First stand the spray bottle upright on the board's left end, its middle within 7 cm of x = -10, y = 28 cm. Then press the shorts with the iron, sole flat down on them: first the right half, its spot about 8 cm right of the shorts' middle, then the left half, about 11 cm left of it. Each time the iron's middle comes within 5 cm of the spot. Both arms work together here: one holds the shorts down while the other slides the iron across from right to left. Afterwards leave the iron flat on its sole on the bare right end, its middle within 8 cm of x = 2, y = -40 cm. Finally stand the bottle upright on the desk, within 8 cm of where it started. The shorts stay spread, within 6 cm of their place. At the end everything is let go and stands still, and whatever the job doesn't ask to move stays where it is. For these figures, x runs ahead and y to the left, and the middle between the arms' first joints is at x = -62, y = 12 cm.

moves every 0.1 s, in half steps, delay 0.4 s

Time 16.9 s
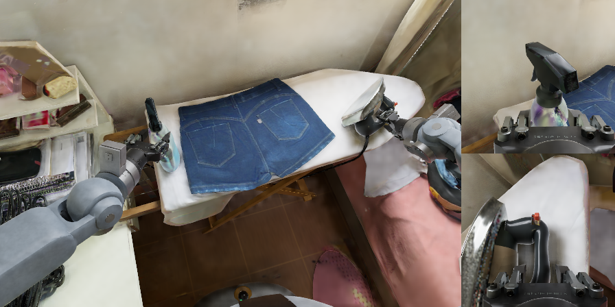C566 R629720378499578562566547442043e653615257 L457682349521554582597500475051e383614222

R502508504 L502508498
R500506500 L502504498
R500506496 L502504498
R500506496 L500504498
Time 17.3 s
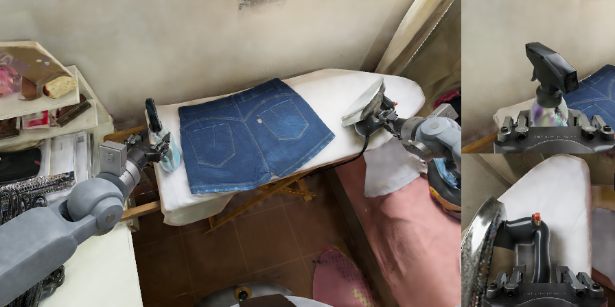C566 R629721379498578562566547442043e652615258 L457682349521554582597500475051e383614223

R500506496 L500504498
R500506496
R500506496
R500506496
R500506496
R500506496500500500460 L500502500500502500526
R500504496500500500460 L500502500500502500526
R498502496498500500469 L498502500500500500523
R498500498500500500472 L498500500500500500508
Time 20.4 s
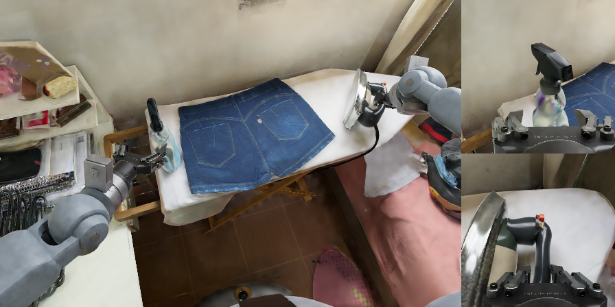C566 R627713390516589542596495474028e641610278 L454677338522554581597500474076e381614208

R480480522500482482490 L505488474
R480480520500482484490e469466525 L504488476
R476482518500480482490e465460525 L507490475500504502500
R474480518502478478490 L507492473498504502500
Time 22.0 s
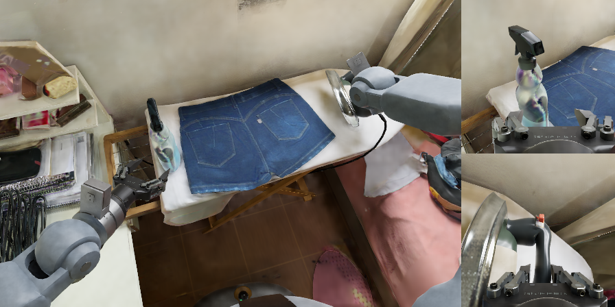C566 R614703400537573558578442523028e621592293 L458681322528560575593501464076e382615195

R477498494505480486490 L515526491496506502500
R479490492505484488490e482480502 L513522493496504502500
R481482492505486490490e482474500 L511520493496504502500
R480476494505486490490 L509518495
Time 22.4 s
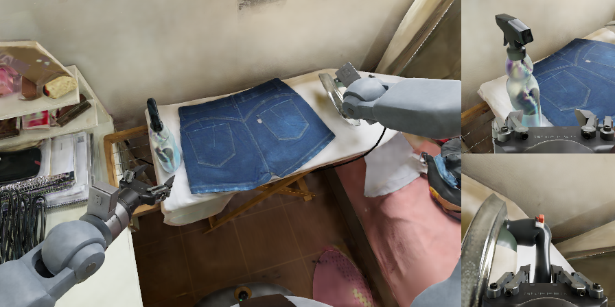C566 R610702400537567565568433530028e617588294 L461685321530562573592501461076e382615197

R482468498507486491490 L511518493496504500500
R483468506507490493490 L509514495
R479462512511490493490 L506512497498502502500
R472456515513488493490 L509516495498504502500
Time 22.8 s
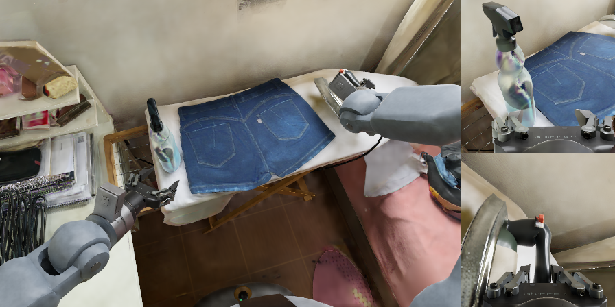C566 R606701398535562571558427535028e615586295 L463689319532564570591501458076e382615200

R466452517513486493490 L511516495
R466450519515486491490 L509518495498504500500
R470450519515486491490 L508514497
R468456517513488493490 L508514497498502502500
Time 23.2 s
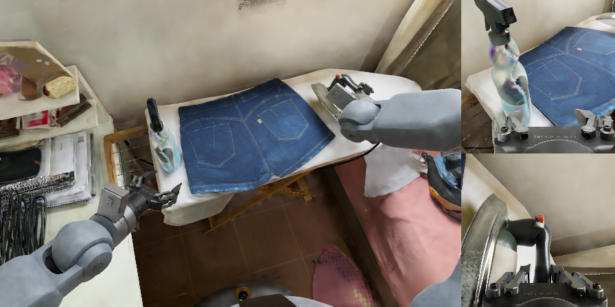C566 R604700394533559574551423539028e614584294 L465692319533565568590501456076e382615202

R466458517513490495490 L508514497496502502500
R462456518515488495490 L509514495
R462458518515488495490 L507514495498502500500
R464458517515488493490 L509514495498504500500
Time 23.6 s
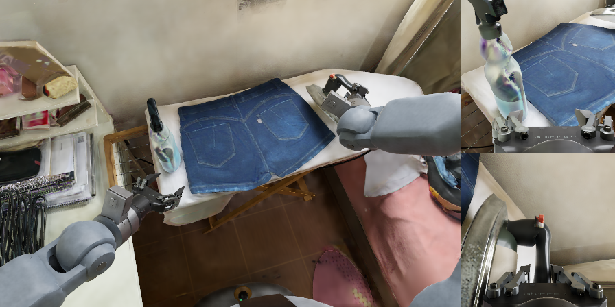C566 R599697393529555578543419540028e613582294 L466695318534566567589501454076e381615204

R462458516515488493490 L508514497
R474464518510492497490 L506508499
R472468515510492499490 L504508498498502502500
R468466517512490497490 L506510499
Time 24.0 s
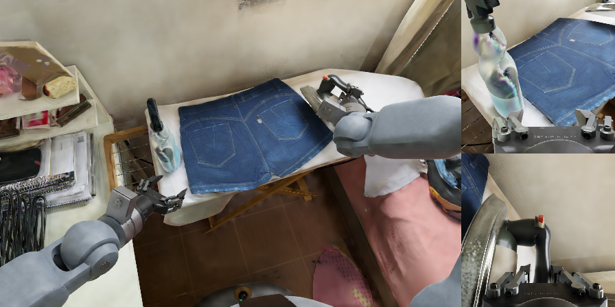C566 R593695392526550583537416540028e612582295 L468697317535567565588500453076e381615206

R460464516515488495490 L508512499
R461466512515490495490 L508514499498502500500
R463468512513490495490 L506512499
R461468512513488495490 L506512499498502500500
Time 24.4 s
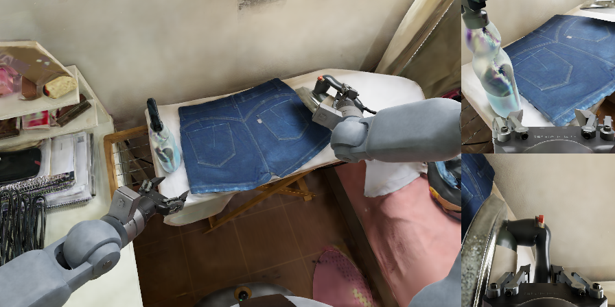C566 R589694391522547585532414539028e610581295 L469699317535568564587500451076e381615208

R468466515512490497490 L506510497
R471468513512492497490 L506510501500502500500
R467468513514490497490 L508512503
R459470512514488497490e498508504 L508514503498502500500
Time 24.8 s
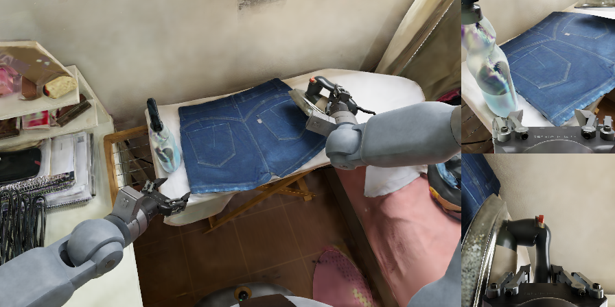C566 R583693390518543588526411538028e608582297 L470701316536569563587500450076e381615210

R461472510514488497490e500508504 L508512503
R463470510514488497490 L508512503
R461468510514488497490 L508514503498502500500
R471468513512492499490 L504510500
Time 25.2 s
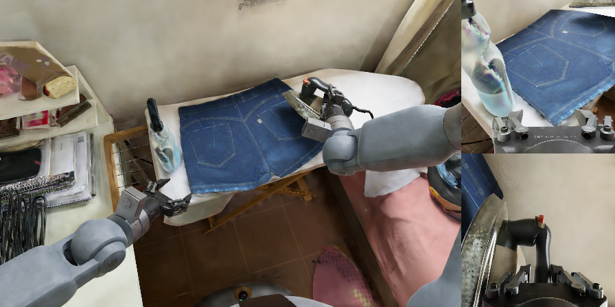C566 R578692389513539591522409536028e606583298 L471703317537569562586500449076e382615212

R473472511512492499490 L504510502
R469470511514490497490 L508512501
R459472508514488497490 L508514503
R459472508514488497490 L508514503498502502500
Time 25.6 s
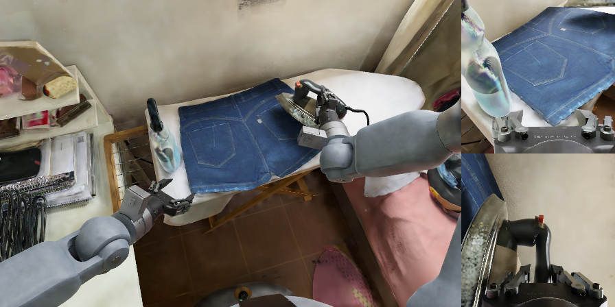C566 R573692388508535593517407533028e605585300 L472705317537570561586500448076e382616215

R461472508514486497490 L508514503
R465474509514488497490e500512504 L506512503
R465474509514488499490e504516504 L506512505
R465474509516488500490 L506512505
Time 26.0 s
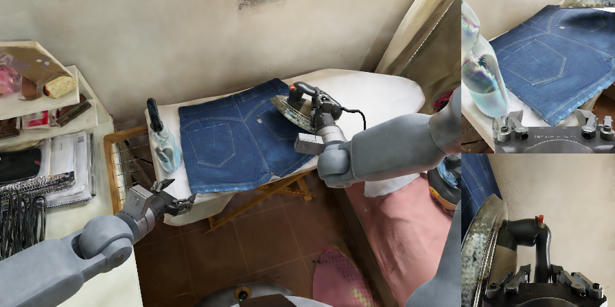C566 R568692386503531595512406530028e603587301 L474707318537570561585500448076e382616218

R463470508516488500490 L506512505
R463474508516488500490 L506512505e504494522
R463472508516488500490 L506512505e504492522
R469474511514490499490e508516501 L503506506
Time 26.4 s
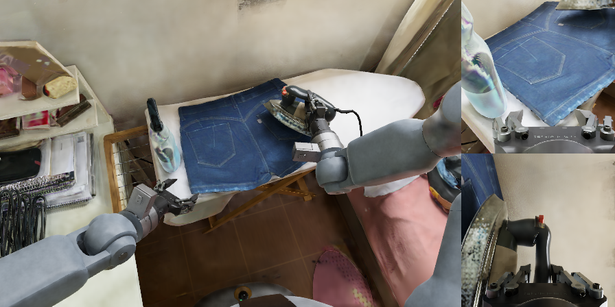C566 R562693384496527596507404527028e602590302 L475710319537571560585500447076e383617221

R473472511514490499490e514518499 L503506506
R475470512516490502490 L505506509
R475470512516490502490 L505508507
R475472512514492501490 L504506504
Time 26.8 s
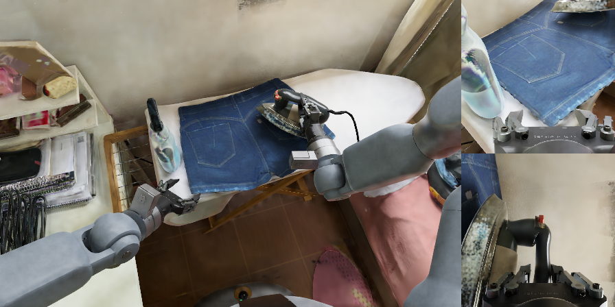C566 R557694382488522597503403523028e600593304 L476712319537571560585500447076e383616225

R477472512514492499490e512514499 L504506504
R477472512514492499490e519516496 L504506504
R482470514512494503490 L504506504
R480470514512494503490 L504504504
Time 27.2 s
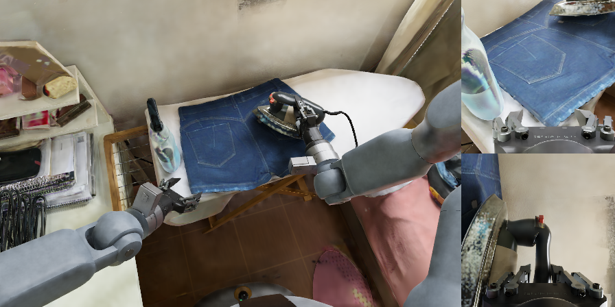C566 R553695381483518597501402518028e602597304 L477713321537571560585500447076e384616227

R480468514512494503490 L504502504
R482470514512494501490e515510495 L504502504
R483470512514492501490e519514494 L504502504e505492515
R489470513514494503490 L503504506e505492515
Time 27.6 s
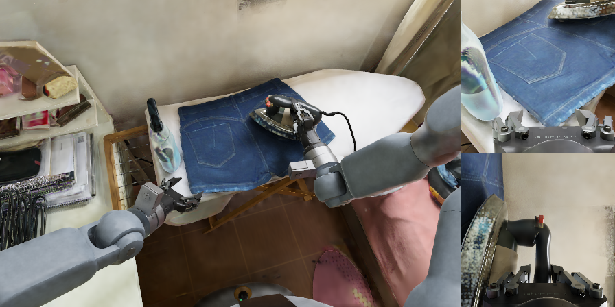C566 R550696380478515596499401516028e604601304 L477714321537571560585500447076e384617229

R489470513514494503490 L501504506
R485468513514492501490 L501504506
R485472513512492501490e517512494 L504504504
R485472511512492501490e523514492 L504506504
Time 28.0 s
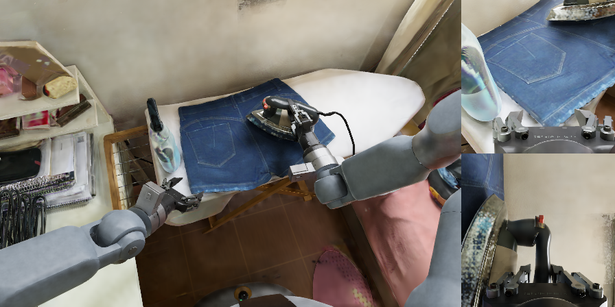C566 R548696379474513596498401513028e605603304 L478715322537571560585500447076e385616230

R487472511514494503490 L504506504
R487470513514494503490 L504504504
R485468513514494503490 L504504504
R484466515512496503490e517508492 L504502504
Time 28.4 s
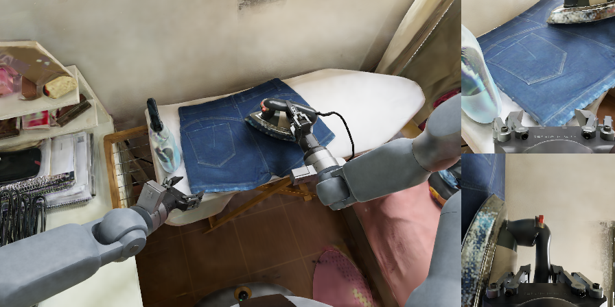C566 R547697378469510595496401510028e607606304 L478716323537571560585500447076e385616232

R488470515510498503490e519506492
R494468516508500503490
R492466517508498503490
R490464515508498503490
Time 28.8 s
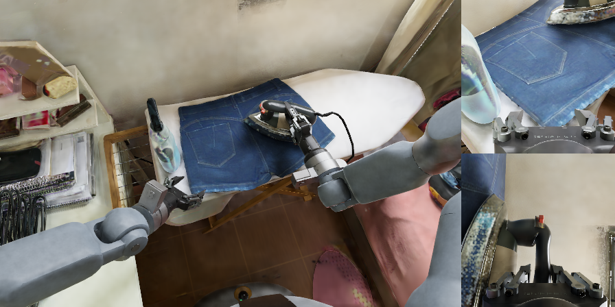C566 R546697377466507594496400506028e608608303 L478717323537571560585500447076e386617233

R490464515510498503490
R495472514508500503490
R497484508
R498490504
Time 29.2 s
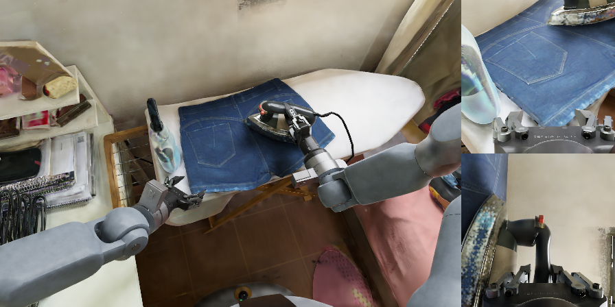C566 R545698377466507594496400506028e610610302 L478717324537571560585500447076e386617234

R498494502
R498496502
hold
hold
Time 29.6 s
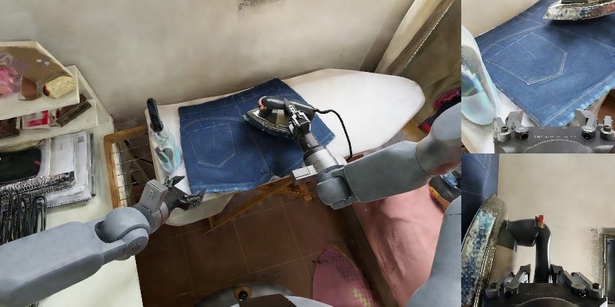C566 R545694379465504594497400503028e610609302 L479717324537571560585500447076e386617234

hold
R498506500 L502506504500502500460
R498512500502500498490 L505510507500502500460
R496516498 L505510509500500500460
R496518498500500496490e508522497 L505508507500500500460
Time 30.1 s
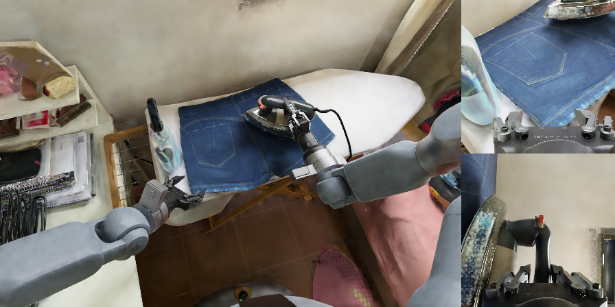C566 R545694379465503594497400503028e610609302 L479717324537571560585500447076e386617234

R496514498e513522493 L503508508500500500465
R500516498500500498490 L503510506500500500478
R500516498 L503508506e508492519
R498514498500500496490 L502508504e508490519
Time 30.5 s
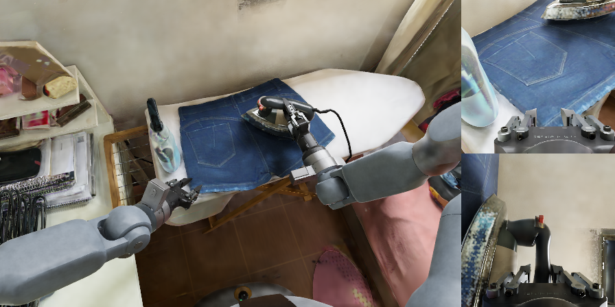C566 R544695379465502594496400501028e610611303 L480718325538571560585500447029e387617236

R496510498 L499506506
R496512498e506516497 L500508504
R496514498e509518495 L502506504
R500514498500500498490 L502508504
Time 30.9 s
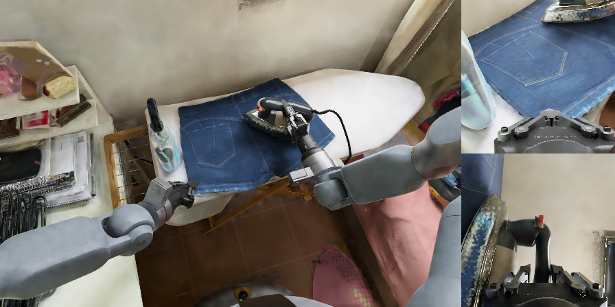C566 R544697379465502594494400500028e611614302 L481720326538571560585499447000e388617239

R502516498 L502508504
R500514498 L502510504
R496516496500500496490 L502512504
R497518494 L502512504e508494519
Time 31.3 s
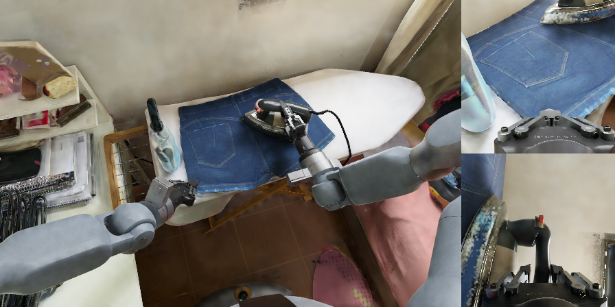C566 R543698379465502594494400499028e611616302 L481721327538571560585500447000e389617241

R499520494 L500512500e508492517
R501520494 L496512496
R501518494 L495510493
R501518494 L495510493
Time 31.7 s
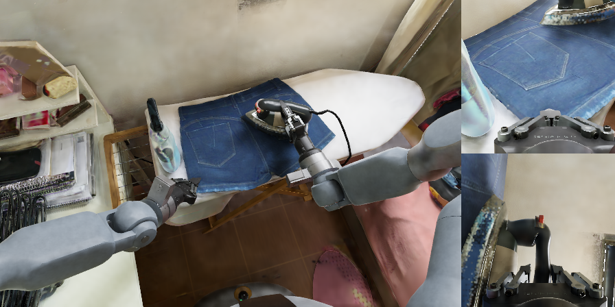C566 R543698380465500594492400497028e611617302 L482721329538570560585500447000e389617243

R501518494 L495510493
R501516494 L495510493
R499514494 L495508493
R499512494 L495508493
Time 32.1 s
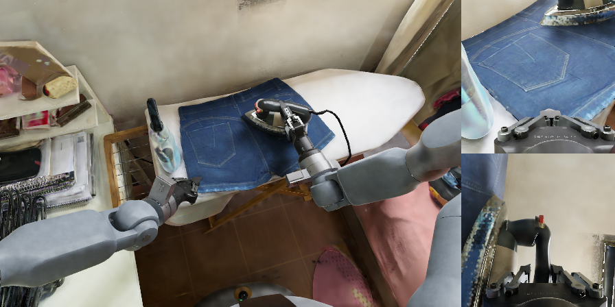C566 R543699380465499594492400496028e610618302 L483722330538570560585500447000e390617245

R499510494 L495510493
R500510496 L495510493
R500508496 L495510493
R500510496 L495510493
R500512496 L495510493
R500512496 L495510493
R500510496 L495510493
R488508495 L495510493
R477506492 L495510493
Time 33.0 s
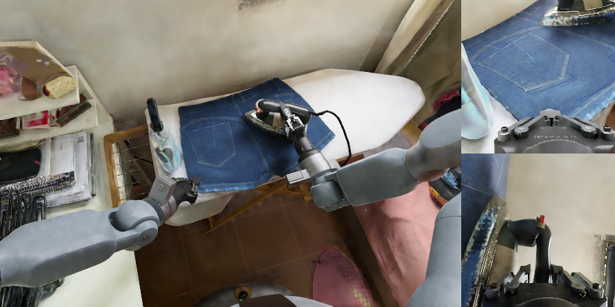C566 R543699379465500594492400497029e610618302 L483722330538570560585500447000e390617245

R479506490 L495510493
R477508488 L495510493
R473506487 L495510493
R465504486 L495510493
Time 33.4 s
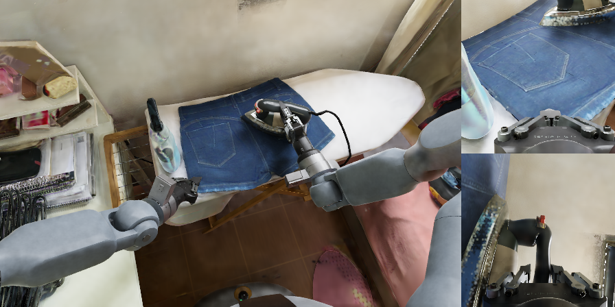C566 R542699380466500594491400497029e610619303 L483722330538570560585500447000e390617245

R471506487 L495510493
R473506487 L495510493
R471506487 L495510493
R465506486 L495510493
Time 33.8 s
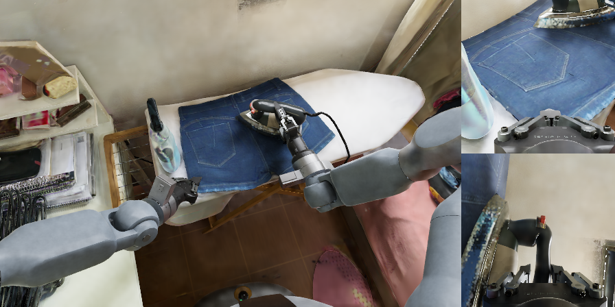C566 R538699379466500594491400497029e608619303 L483722330538570560585500447000e390617245

R467506487 L495510493
R469506487 L495510493
R467506487 L495510493
R465504484 L495510493
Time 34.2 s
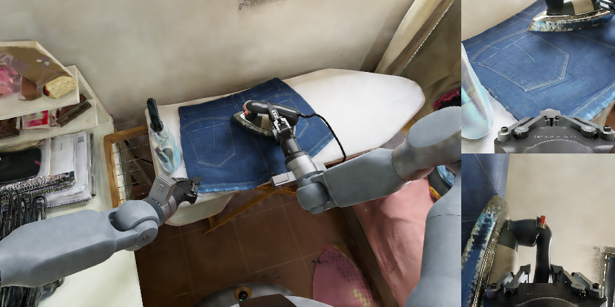C566 R533699378466500594491400497029e605620304 L483722330538570560585500447000e390617245

R469504487e471498511 L495510493
R469504487e467498511 L495510493
R467504487 L495510493
R467504487 L495510493
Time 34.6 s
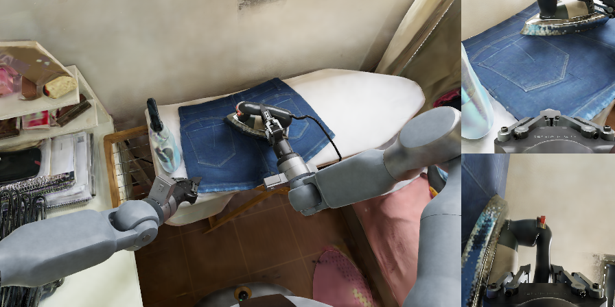C566 R527699377466500594491400497029e602622306 L483722330538570560585500447000e390617245

R471504489 L495510493
R469504489 L495510493
R469504489e465498509 L495510493
R467504489e459496510 L495510493
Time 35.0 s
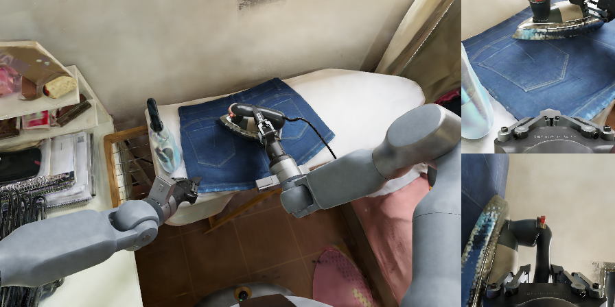C566 R522699375466500594491400497029e597622307 L483722330538570560585500447000e390617245

R469502489 L495510493
R473502491 L495510493
R473502493 L495510493
R469502491e467500507 L495510493
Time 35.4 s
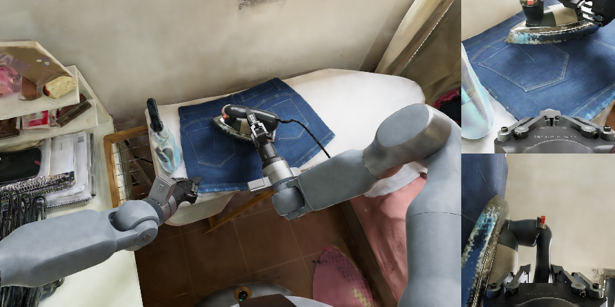C566 R516699374466501594492400498029e593623308 L483722330538570560585500447000e390617245

R473502491e465496507 L495510493
R473500491 L495510493
R477500494 L495510493
R480502494 L497510494
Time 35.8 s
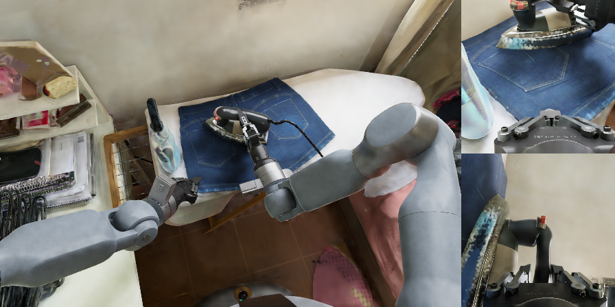C566 R510699372466501594491400498029e588623309 L483722330538570560585500447000e390617245

R480500494 L495510493
R482500494e476496504 L495510493
R482500494e476494504 L495508493
R484500496 L495508493
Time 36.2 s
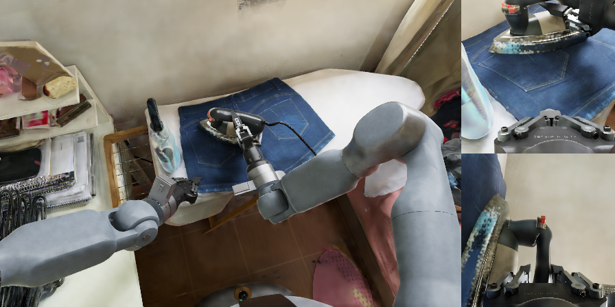C566 R506699371466501594491400498029e583623310 L483722330538570560585500447000e390617245

R490500497 L495510493
R490502497 L495510493
R488502497 L495510493
R486502497 L495510493
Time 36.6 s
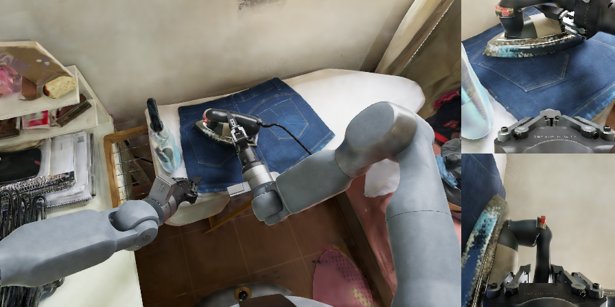C566 R503699370466501594491400498029e579623311 L483722330538570560585500447000e390617245

R488502497 L495508493
R486502495e480496502 L495510493
R486502495e480496502 L495510493
R484502494 L495510493
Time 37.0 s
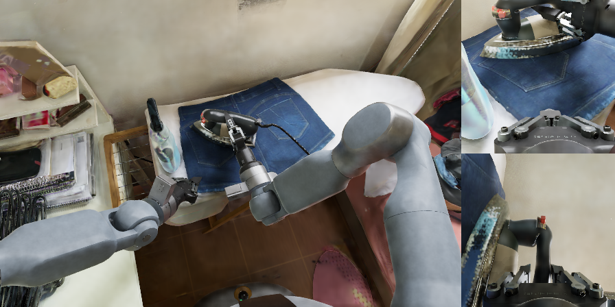C566 R501699370466501594491400498029e578623311 L483722330538570560585500447000e390617245

R488504495 L495510493
R488504495 L495510493
R488504495 L495510493
R492504495 L495510493
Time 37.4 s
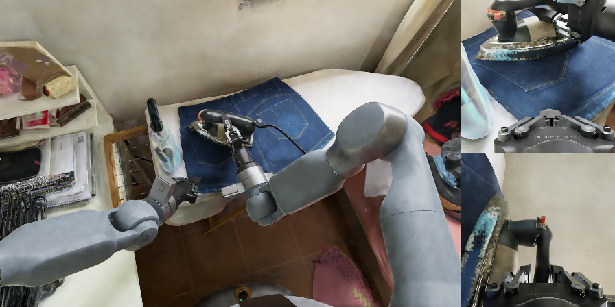C566 R499699370466501594491400498029e575623311 L483722330538570560585500447000e390617245

R496504498 L495508493
R498504498 L495508493
R498504498 L497510494
R498504498 L495510493
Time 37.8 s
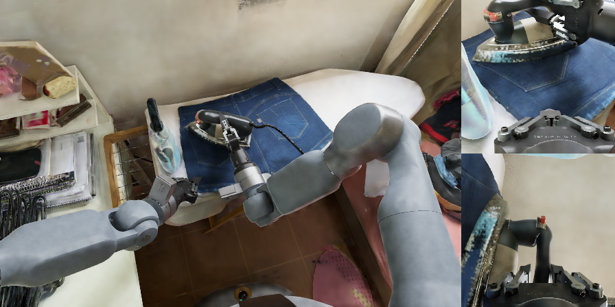C566 R497699369466500594491400497029e574623311 L483722330538570560585500447000e390616245

R498504498 L495510493
R498504498 L495510493
R498502498 L495508493
R498502498 L495508493
R500484498 L495494493496500502540
R504464498 L495478493496500502540
R526454505500502500490 L490462483498500502540
R547446517504504502490 L488450475502502500540
R546452523508506503490 L489458473500502500540
R534462520510504503490 L491474473500502500532
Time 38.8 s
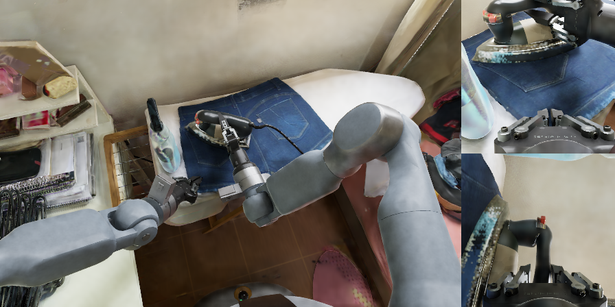C566 R497699368465503594491400500029e575621311 L482721329537571559585499447026e389615243

R527470515508502503490 L492480477500500500517
R530472517508502503490 L492482475498500500506
R528470519508504505490 L492480477
R526470519508504505490e506484499 L490480479
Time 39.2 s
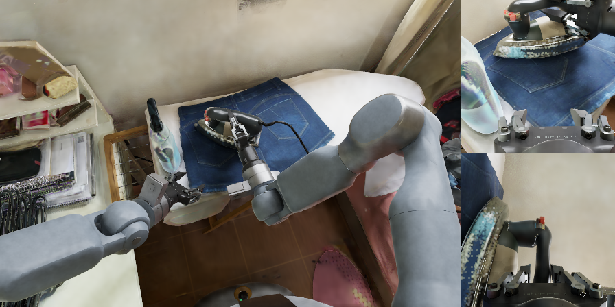C566 R504696369468505595490401501029e580617311 L479713326537571560585500447071e387612236

R528470517508502503490e506482499 L490478481502500500500
R528470517508502503490 L490476483
R528468517510502505490 L490478483
R526468519510504503490 L491478485
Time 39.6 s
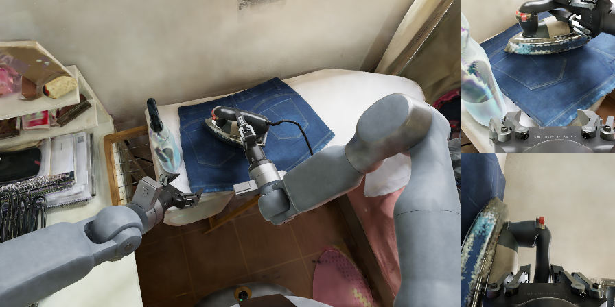C566 R510696370470505595490401502028e583616311 L477709322537571559585500447082e385611229

R528470519508504503490 L489476489502498498500
R530470517508504503490 L489476493502496498500
R532470519508504503490 L488476495502496498500
R528470519508502503490 L488474497504498498500
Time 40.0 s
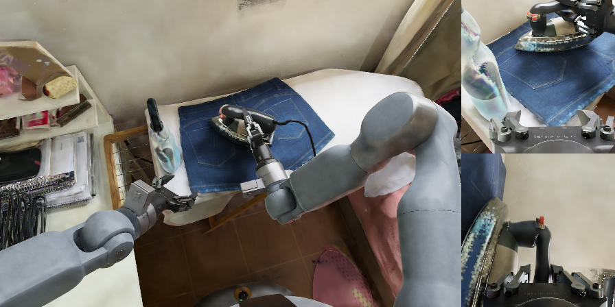C566 R515696371471504596490401501028e584615310 L474705319537571560585500448082e383610222

R526468519508502503490 L488474497504498498500
R528470517508504503490 L488474501504496498500
R530472517508504503490 L489472505504496498500
R530472517508502505490e506486499 L487472507504494498500
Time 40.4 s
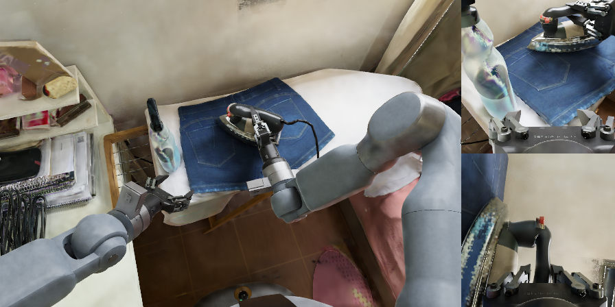C566 R521696373473504596489401502028e587615310 L471700318536569563587500450082e382611215

R530470519510502503490e506484499 L487472507504494498500
R526468519510504503490 L489474505504496498500
R528468519510504503490 L487474507504496498500
R534470521508504503490 L487474507504494498500
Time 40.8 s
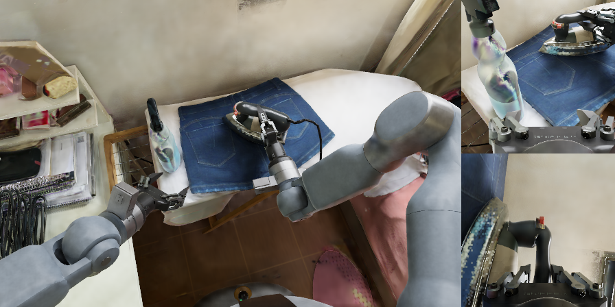C566 R527697374475504597489401502028e590614310 L468696319534567566588500453082e382611209

R534470521508504503490 L489474507504494496500
R530468521508504503490 L489474507504494498500
R528470519510502503490 L489474509504494498500
R530470519510502503490 L489474507506496499500
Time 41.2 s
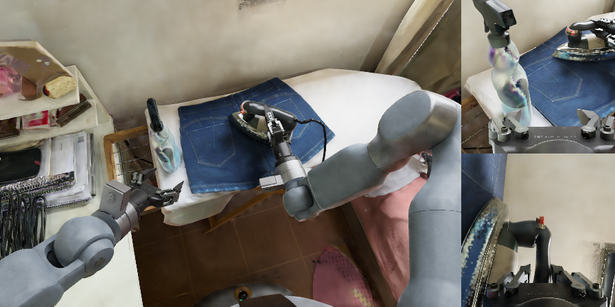C566 R532697375477504597490401501028e591613309 L464691321532565569590501457082e381612205

R532470519508504503490 L487474507506496499500
R534470521508504503490 L487472509504494498500
R532468521508504503490 L489470509504494496500
R530470519508504501490 L489474507504496498500
